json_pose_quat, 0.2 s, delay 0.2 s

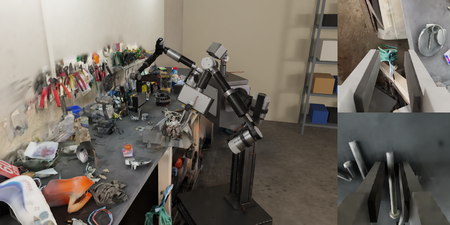R 429 -458 13, -1 0 -100, -64 -77 0, 11. L 444 428 286, 43 -7 -90, 60 -72 34, 18. Camera 948 1616 805, -32 -88 -34, -94 34 0
{"right": {"position": [0.429, -0.458, 0.013], "rotation": [0.000, 0.941, -0.340, -0.003], "gripper": 0.011}, "left": {"position": [0.444, 0.428, 0.286], "rotation": [0.113, 0.907, 0.357, 0.194], "gripper": 0.018}}

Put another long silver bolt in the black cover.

{"right": {"position": [0.429, -0.458, 0.012], "gripper": 0.000}, "left": {"position": [0.444, 0.426, 0.284], "rotation": [0.114, 0.907, 0.358, 0.193], "gripper": 0.017}}
